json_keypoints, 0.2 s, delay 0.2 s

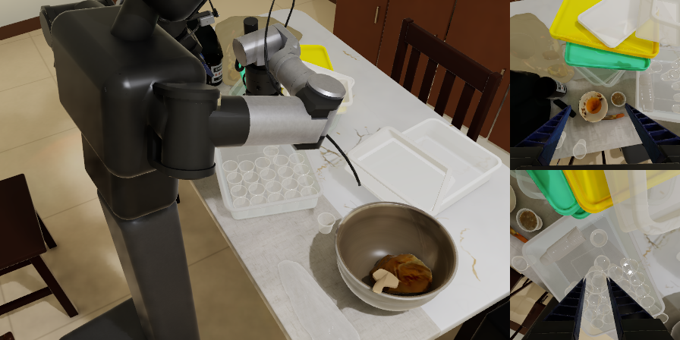R 343 20 118, 13 11 -99, 61 -80 -1, 40. L 344 315 176, 54 -17 -82, -27 -96 1, 103. Camera -289 -807 978, 42 58 -70, 81 -59 -1
{"right": {"points": [327.5, 6.6, 235.9, 324.7, 43.4, 117.9, 360.9, -4.0, 117.3]}, "left": {"points": [278.9, 335.4, 274.8, 327.4, 256.1, 177.0, 361.2, 374.8, 175.3]}}

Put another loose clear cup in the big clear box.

{"right": {"points": [337.9, 35.3, 231.0, 335.1, 70.7, 112.9, 371.3, 26.6, 112.6]}}
